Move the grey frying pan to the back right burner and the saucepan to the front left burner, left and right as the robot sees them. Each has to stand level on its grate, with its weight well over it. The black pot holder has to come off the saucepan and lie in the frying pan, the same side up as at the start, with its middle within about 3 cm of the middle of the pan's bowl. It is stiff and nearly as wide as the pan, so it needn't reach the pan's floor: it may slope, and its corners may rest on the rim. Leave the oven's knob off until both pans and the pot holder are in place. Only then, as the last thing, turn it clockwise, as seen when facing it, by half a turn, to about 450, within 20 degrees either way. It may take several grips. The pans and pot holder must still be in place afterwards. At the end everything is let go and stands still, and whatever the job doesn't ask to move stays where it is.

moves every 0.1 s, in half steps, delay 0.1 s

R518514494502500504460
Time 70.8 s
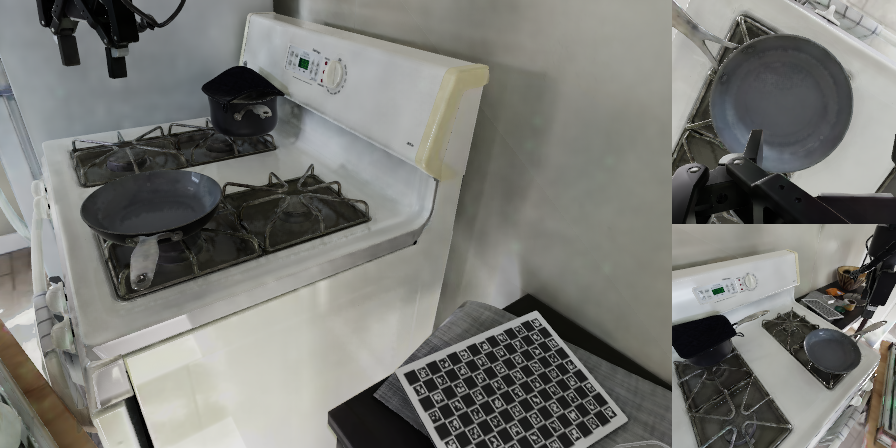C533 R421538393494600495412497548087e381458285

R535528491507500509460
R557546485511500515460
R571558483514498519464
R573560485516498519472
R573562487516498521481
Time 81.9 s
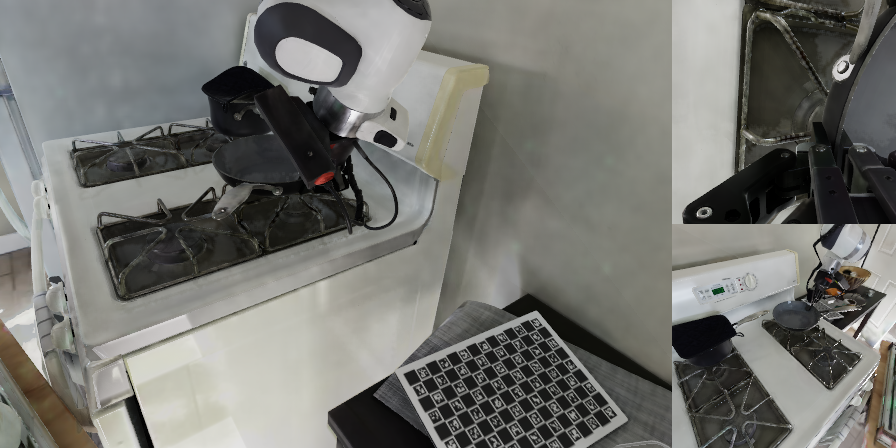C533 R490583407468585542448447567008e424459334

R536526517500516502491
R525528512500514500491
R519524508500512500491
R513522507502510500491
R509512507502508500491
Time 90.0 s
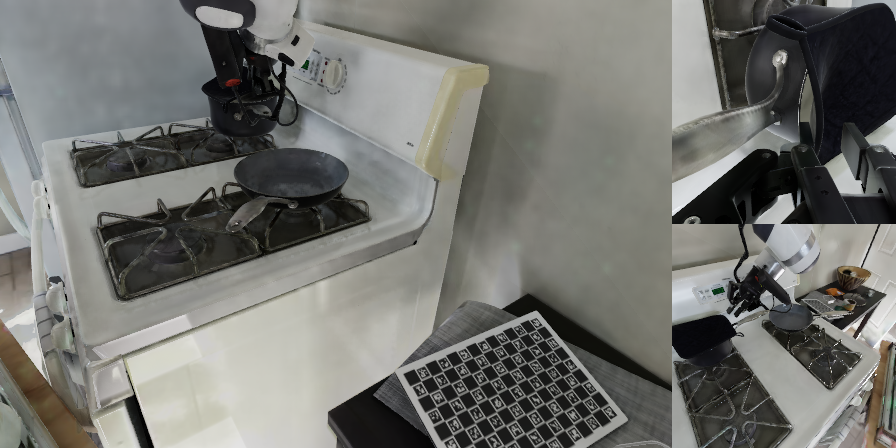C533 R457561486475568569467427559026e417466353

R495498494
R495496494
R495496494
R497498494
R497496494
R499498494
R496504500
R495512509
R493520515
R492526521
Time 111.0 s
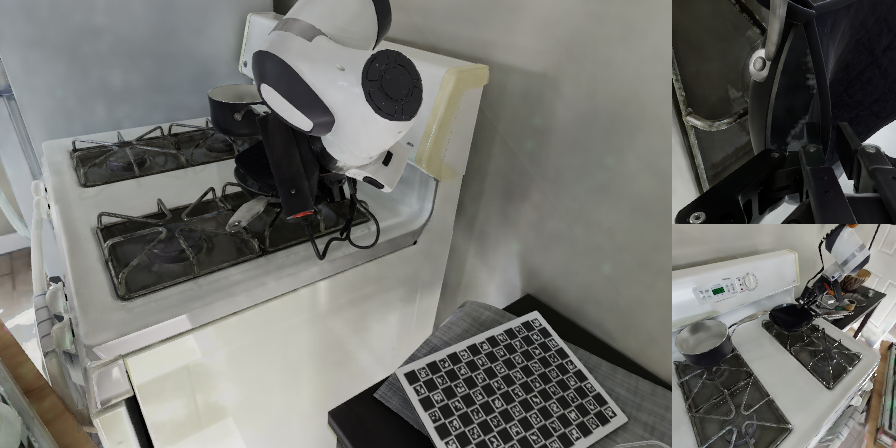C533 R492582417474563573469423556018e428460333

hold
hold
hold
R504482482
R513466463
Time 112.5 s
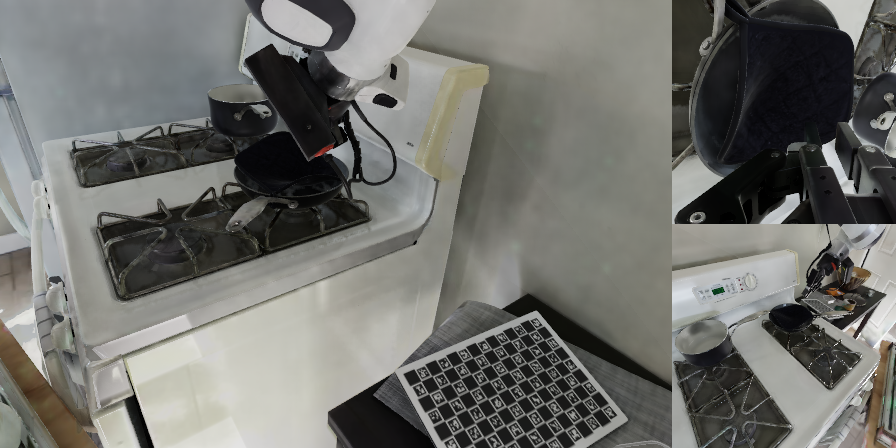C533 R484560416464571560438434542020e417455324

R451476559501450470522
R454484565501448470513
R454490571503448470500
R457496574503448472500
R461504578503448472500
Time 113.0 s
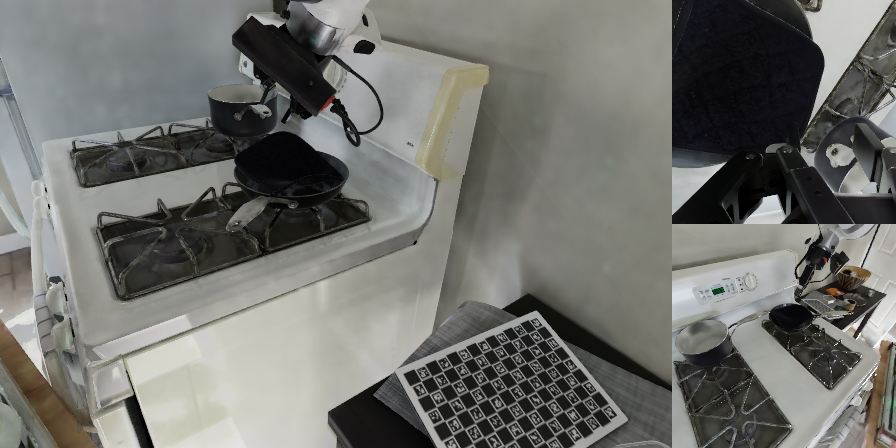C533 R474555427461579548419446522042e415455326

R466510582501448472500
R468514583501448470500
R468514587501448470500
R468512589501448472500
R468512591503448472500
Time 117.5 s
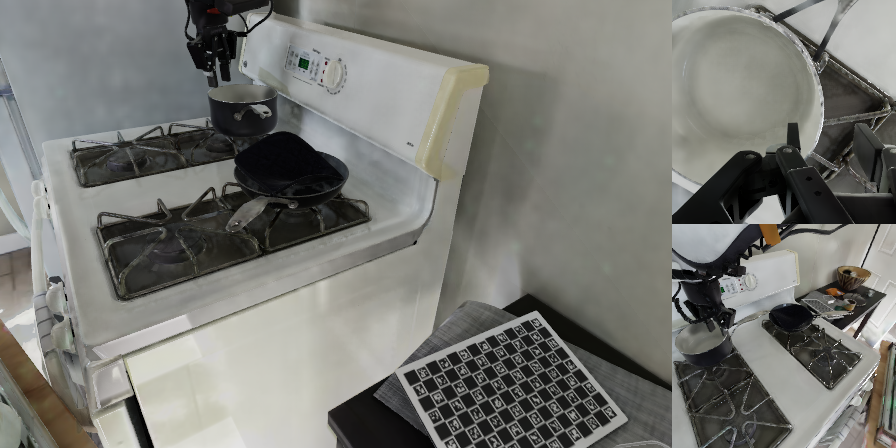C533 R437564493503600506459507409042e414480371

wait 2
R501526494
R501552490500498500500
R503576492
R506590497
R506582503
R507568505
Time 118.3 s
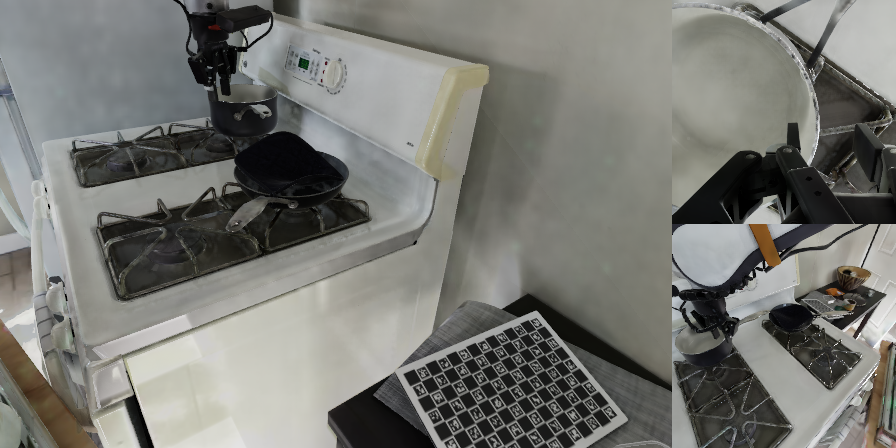C533 R437575492502600504460505409042e414482373

R505548506
R505534506
R504522504
R504518504
R506512503
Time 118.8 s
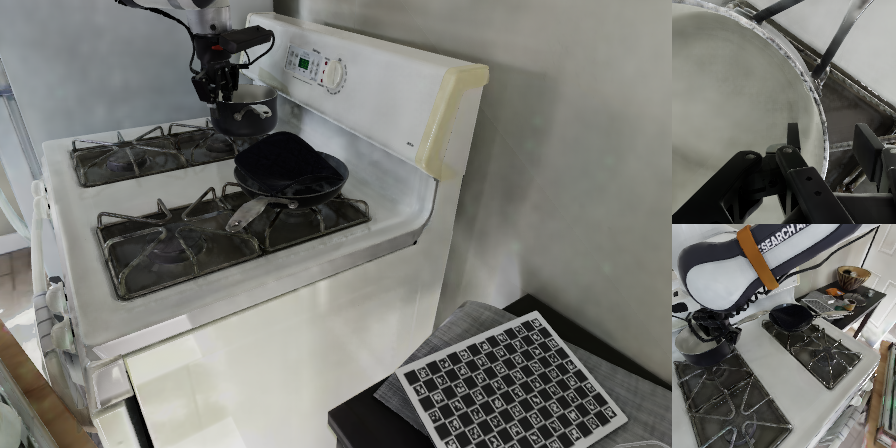C533 R437581492502600504460505409042e415484374

R506510503
R506508503504500498460
R504506504504500498460
R504506504504500498460
R504506502504500498469
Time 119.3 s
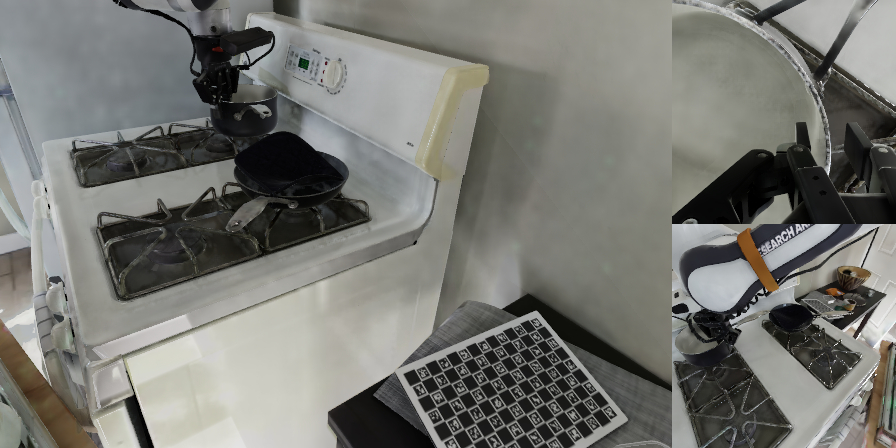C533 R437582492502600505459506409022e415485375

R504504500504500498478
R504502498502500498487
R502500496500498498492
R502500496500498498492
R502500496500498498492
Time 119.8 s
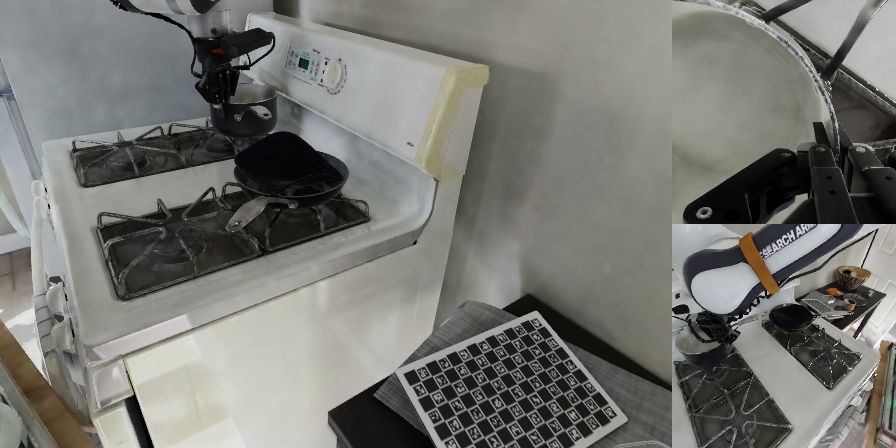C533 R437582493502600507459507409008e415484374

R502500496
R502500496
R502500496
R502500496
R502488496
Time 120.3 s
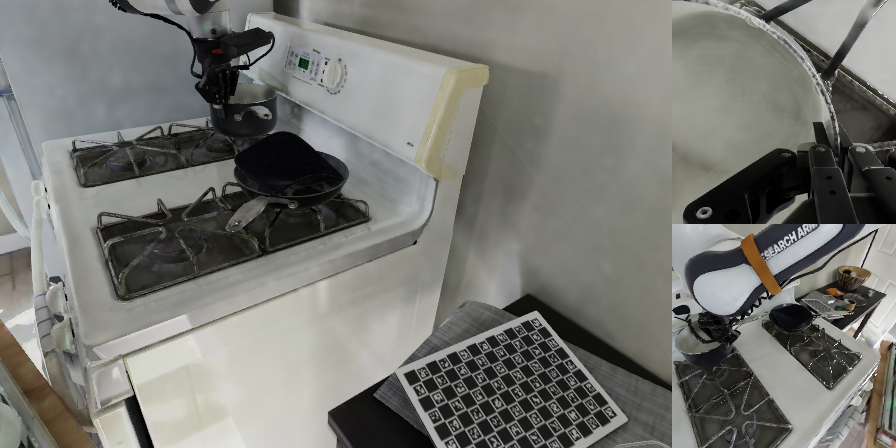C533 R437582493503600507460508409008e415484374

R502476496
R502454496
R500432496
R500432496
R498436500
R498444504
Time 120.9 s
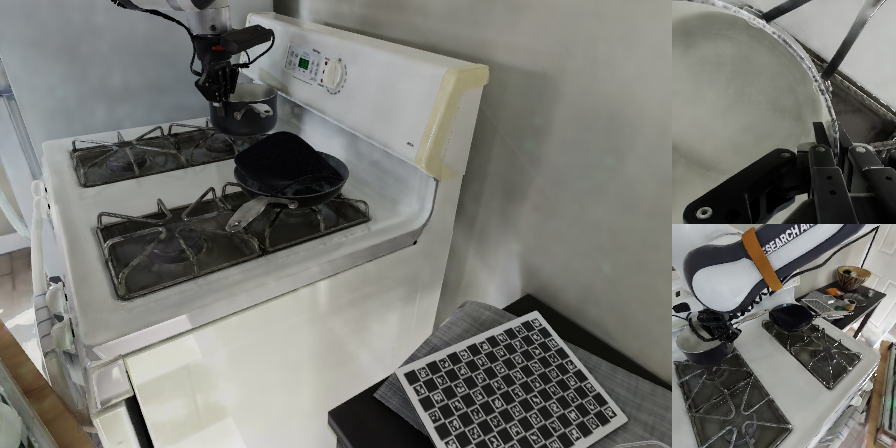C533 R438580491503600505461506408008e414483373

R499452508
R501458510
R501472508
R499488508
R499500506
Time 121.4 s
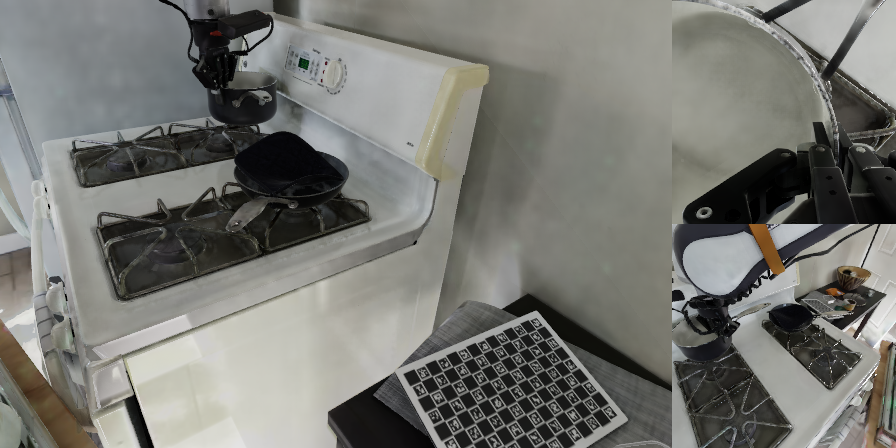C533 R438573492503600506461507408008e414481372

R499508506
R501510506
R501510506
R501508506
R499508506
R499504506
R501502506
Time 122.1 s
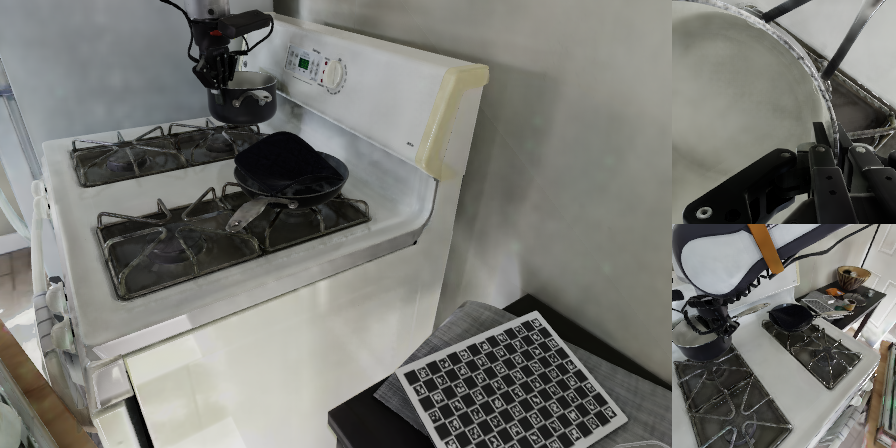C533 R437574492503600506461507408008e414481372

R500500504
R502498504
R502498502
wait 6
R485496489500488500492
R468496477500476500492
R446494463500460500492
R429494446500450498492
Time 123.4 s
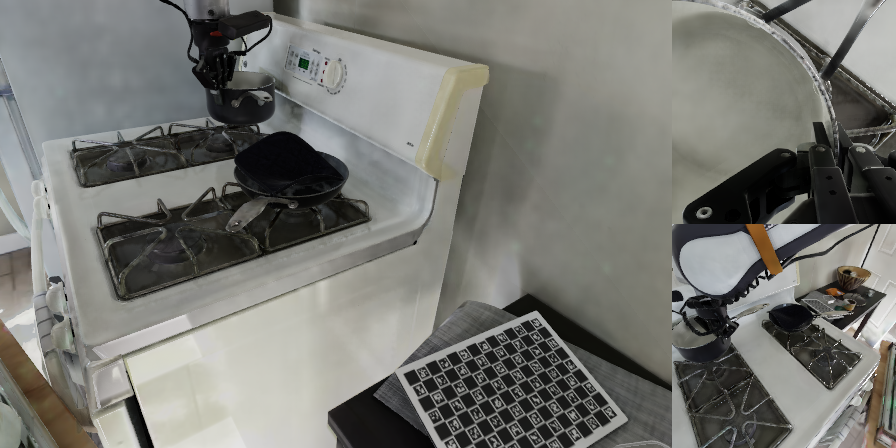C533 R435574493502600507466507406008e414481371

R419494429500444498492
R418492417500442496492
R421492409498442496492
R425492405498442496492
R425496405498440496492
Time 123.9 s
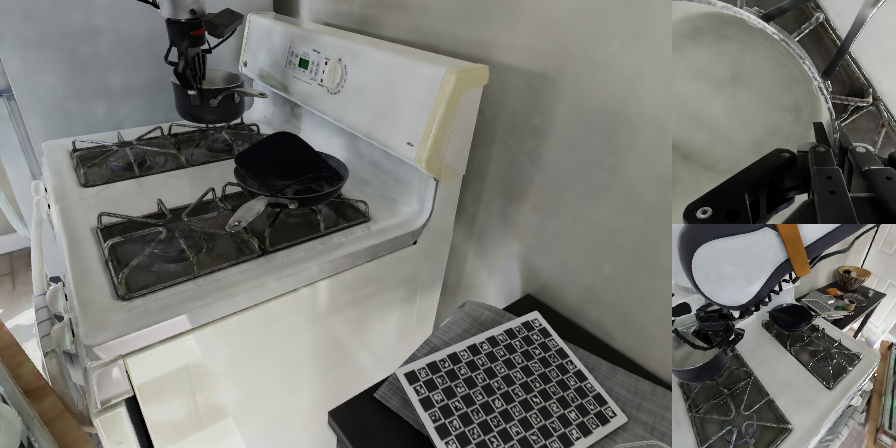C533 R422573486498600507497507400008e412475366

R427498406500440496492
R427500406500440496492
R427502406500442496492
R427502406500442496492
R427502408500442496492
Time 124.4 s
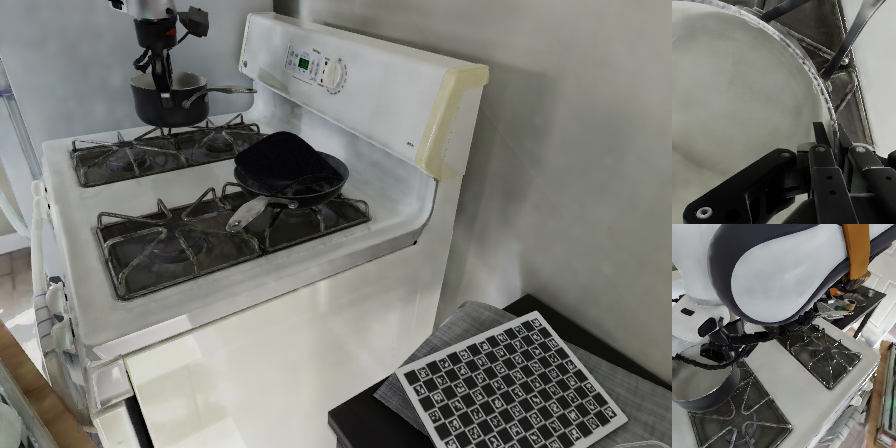C533 R409573477496600507530507405008e409468359

R429506410500442496492
R436510416502446496492
R451510426502458496492
R464518435500468498492
R476522442500476498492
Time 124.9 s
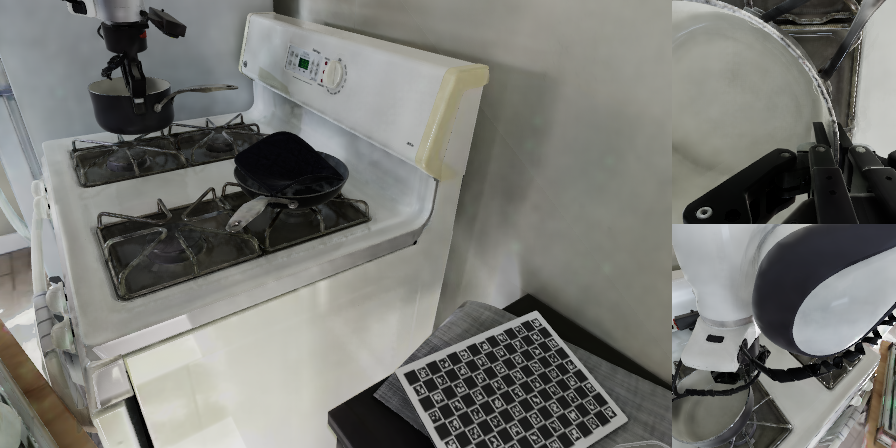C533 R398574469496600506555507417008e407465354

R483524449500482498492
R488526455500486498492
R490524459500490498492
R490522463500492498492
R493522467500492498492
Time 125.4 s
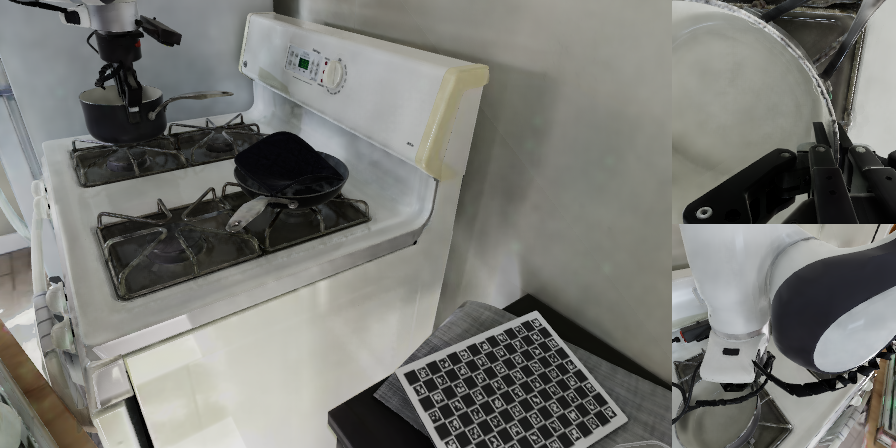C533 R397578467495600506559507419008e406464354

R493522469500492498492
R493522471500492498492
R493522471500492498492
R493520473500492498492
R493516473500492498492
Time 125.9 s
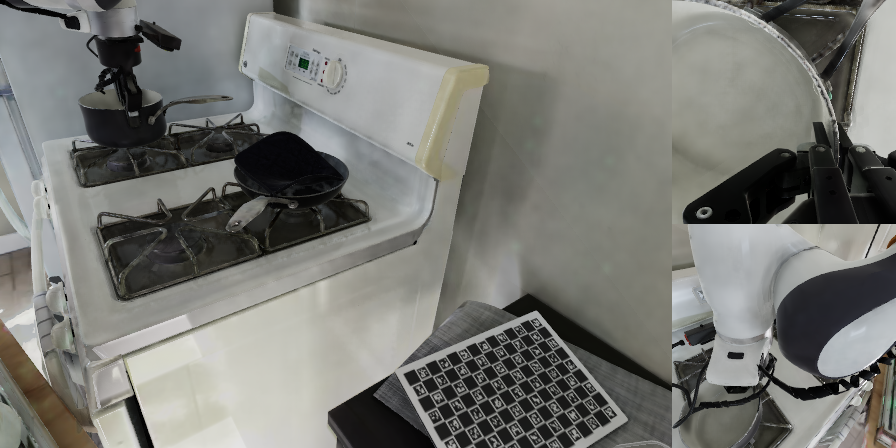C533 R397579466495600506559508419008e406464354

R494514474500492498492
R494512474500492498492
R494512474500492498526
R496510474498494498526
R498504478500496498525
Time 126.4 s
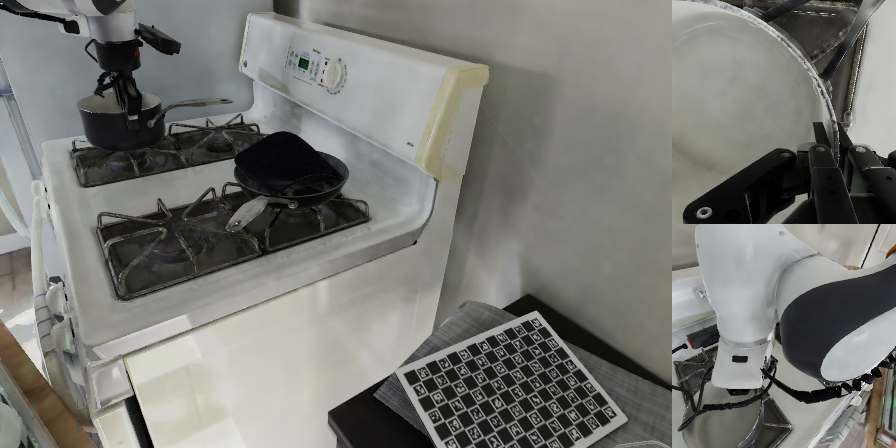C533 R396581465495600507561508421016e406464353

R500504480498498498517
R502510482496500498509
R503512486
R501512494
R502508498
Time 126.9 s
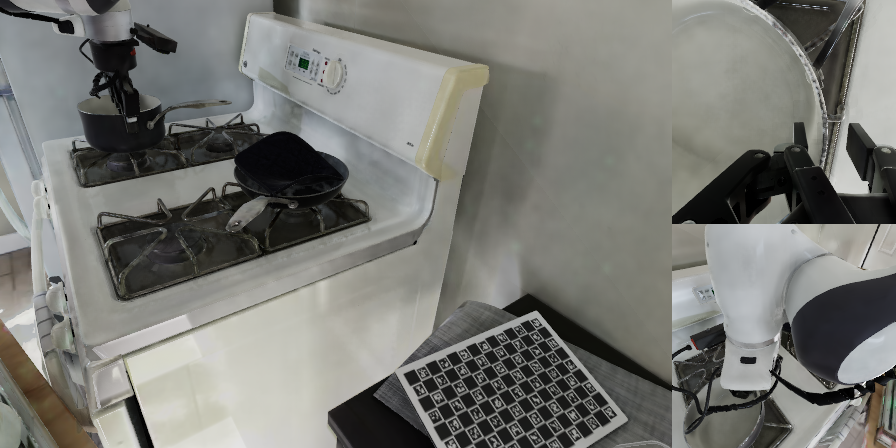C533 R396581463496600506562507422034e406463352

R500504502
R498502504
R498502504
R498502504
R498502504
R498502504
R498502504
R498502504
R499500506
R499500506
R498500504
hold
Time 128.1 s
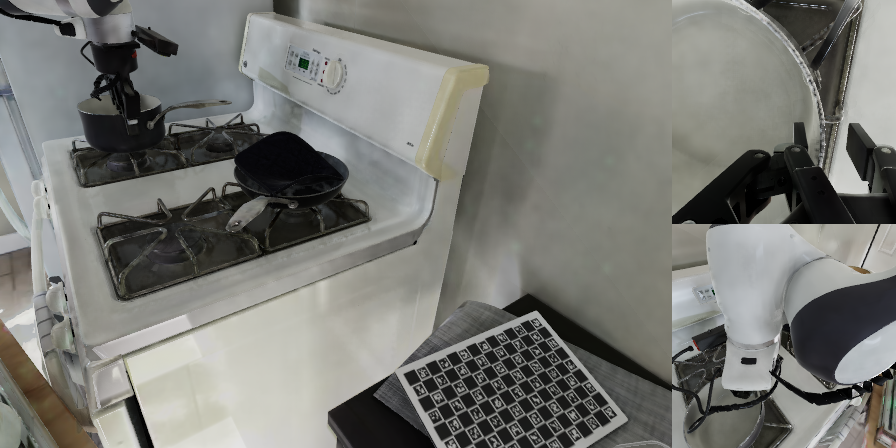C533 R396581463496600506561507421034e406463352

hold
hold
hold
hold
R500472498
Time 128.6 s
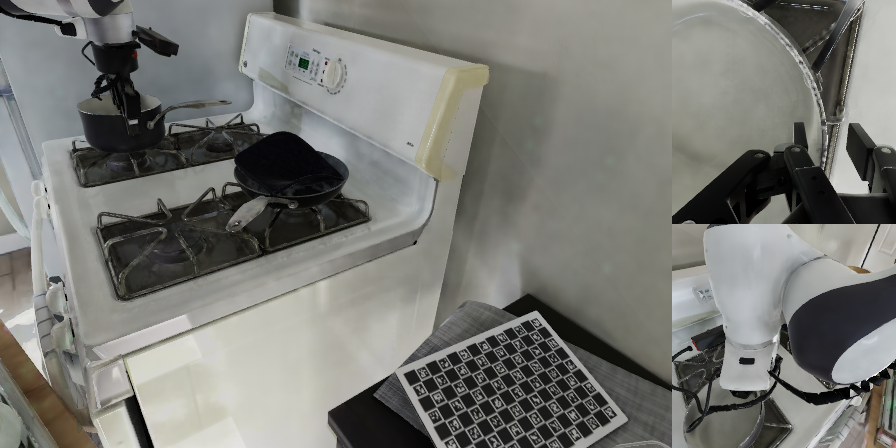C533 R396581463496600505561507421034e406463352

R502448496
R503412494
R505382489
R521376484506500495506
R535380483509500491506
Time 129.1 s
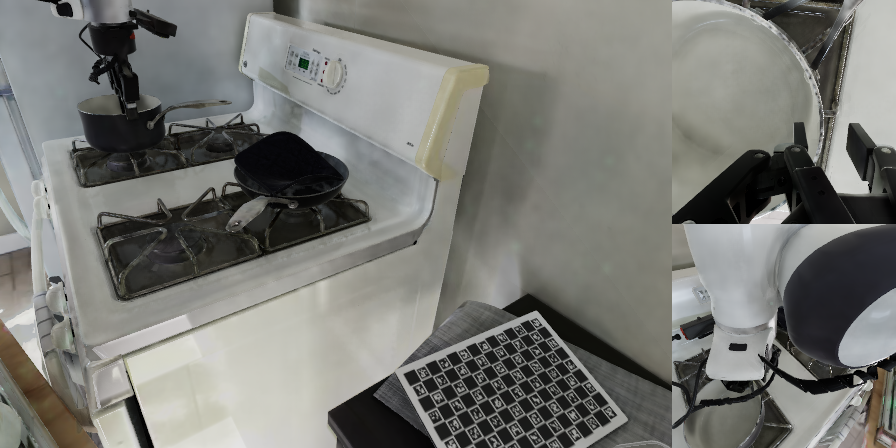C533 R397569464498600505561505421035e405461348

R560408480514502483505
R581434482518502476500
R584460480518502474500
R590474479519502472500
R594480479523502470500
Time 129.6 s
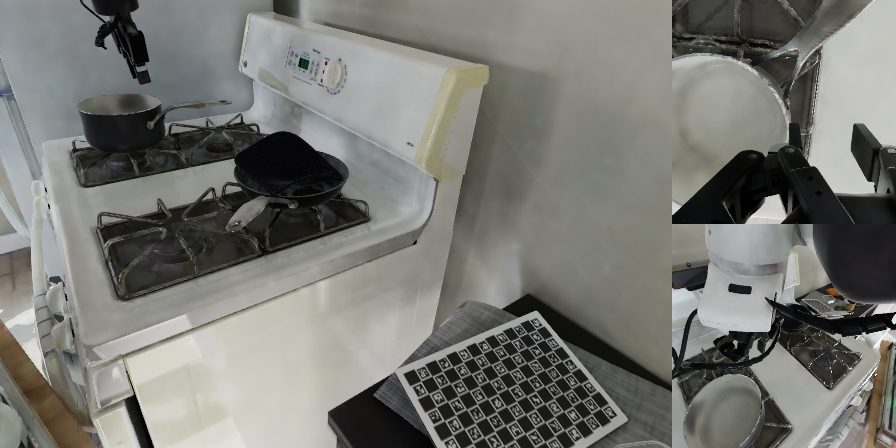C533 R409555464512598514561504421040e403457340

R586482480523502472500
R588482478523504472500
R590482475525504469500
R584484476523502472500
R586486474523502472500
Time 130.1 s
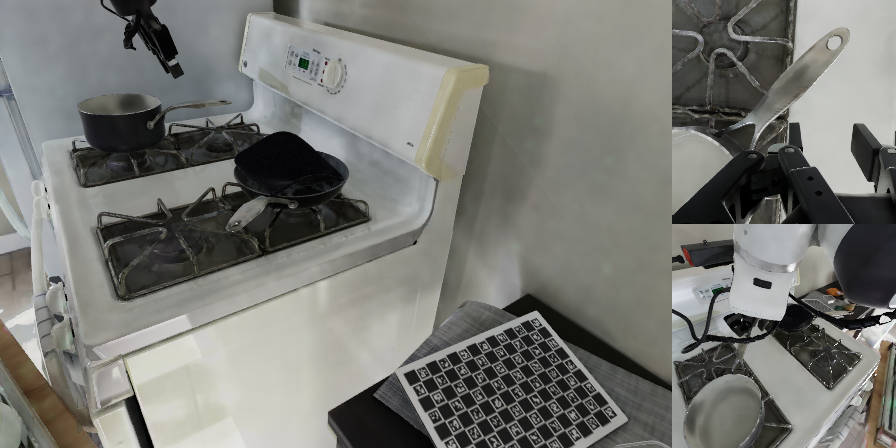C533 R427551464532591525559501420040e402456335

R588488474523500472500
R582490472524500476500
R584492472524500476500
R586492472524500474500
R578492473522500476500
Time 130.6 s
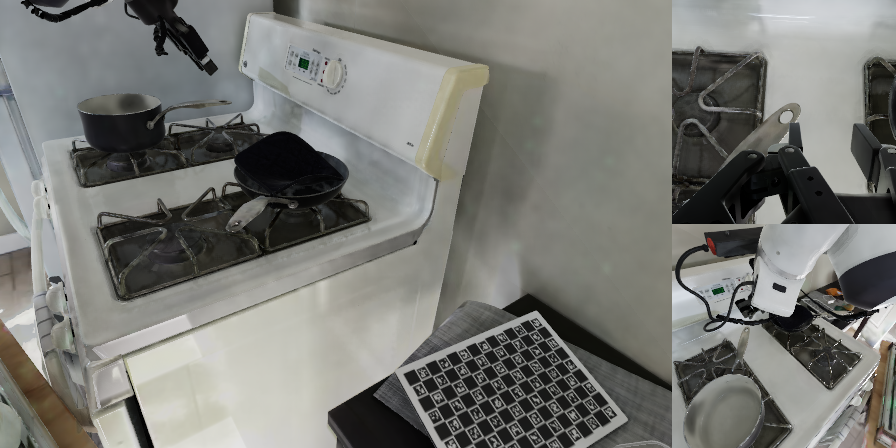C533 R444549463550579535558500419040e403455331

R578494473522500476500
R578494473522500476500
R570496473522500478500
R572498473522500478500
R574500475520498478500
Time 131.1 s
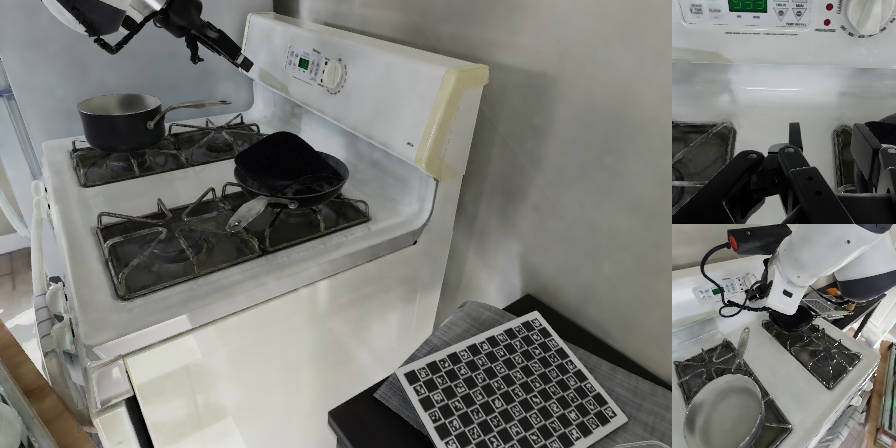C533 R461546462566562543556499417040e405455331

R568504475518498480500
R572510479518498480500
R571514483516500480500
R567516486514502481500
R545518488509502487500
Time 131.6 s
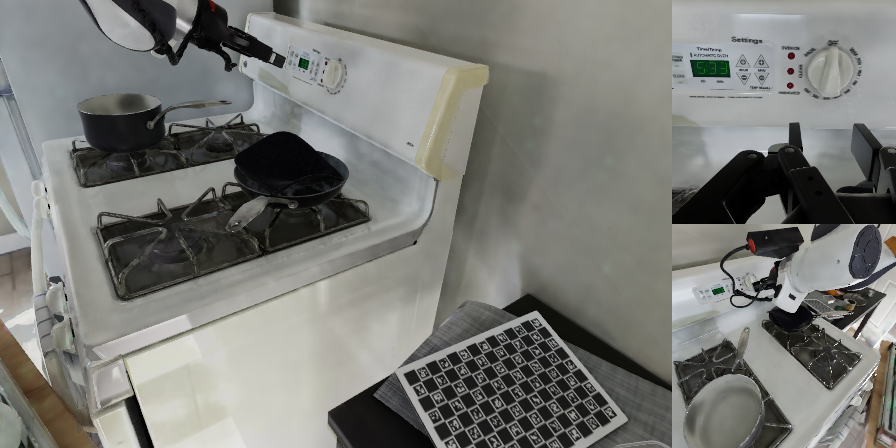C533 R477543460576543550555500417040e408455332

R534520499509500491500
R529520505507500491500
R529522507507500491500
R527524508505500493500
R523526506504500496500
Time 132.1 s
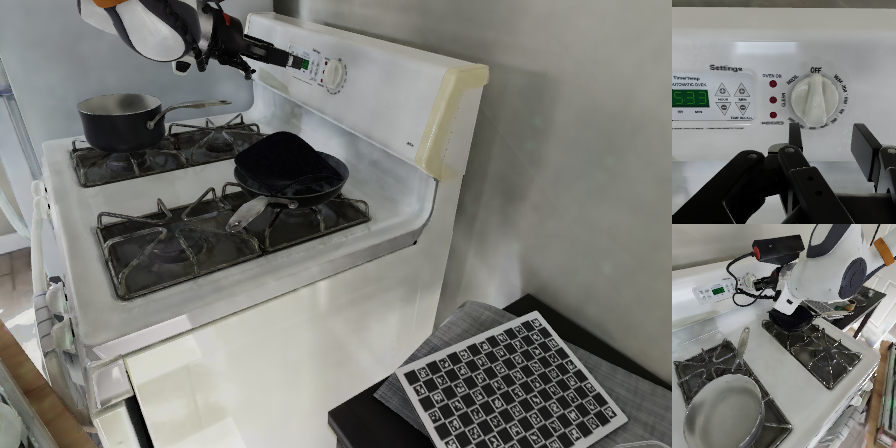C533 R483543461580532552554500416040e410456335

R520524504502500498500
R518524502502500498500
R518522502500500498500
R518524500500500498500
R514524499
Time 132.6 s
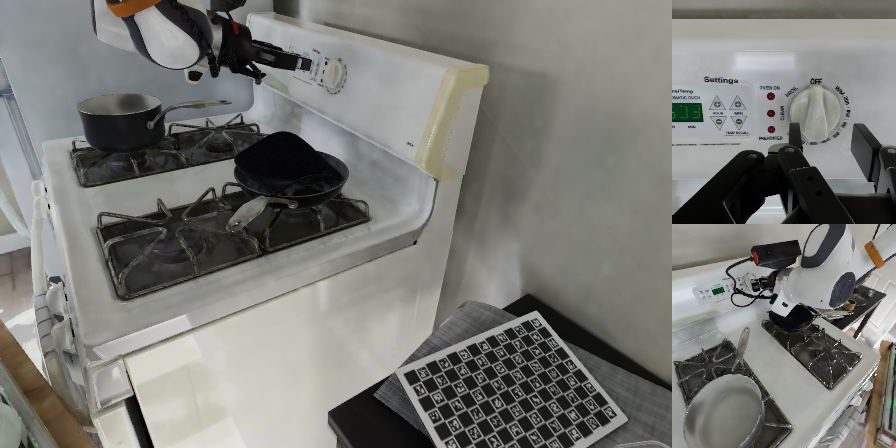C533 R487544463581526552554500416040e412458338

R508522495
R503520494
R501518490
R501518490
R501520490
